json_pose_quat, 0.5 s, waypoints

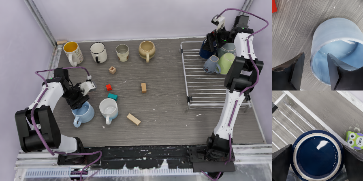R 580 -381 128, 61 54 -58, 65 -76 -1, 84. L 259 329 73, 24 -25 -94, -86 -50 -9, 42. Camera -178 0 942, 50 3 -87, -1 -100 -5
{"right": {"position": [0.580, -0.381, 0.128], "rotation": [0.164, -0.834, -0.306, -0.428], "gripper": 0.084}, "left": {"position": [0.259, 0.329, 0.073], "rotation": [0.048, 0.849, -0.498, 0.170], "gripper": 0.042}}

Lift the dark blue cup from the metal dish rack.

{"right": {"position": [0.579, -0.378, 0.209], "rotation": [0.191, -0.806, -0.287, -0.480], "gripper": 0.043}, "left": {"position": [0.261, 0.337, 0.136], "rotation": [0.100, 0.862, -0.454, 0.203]}}
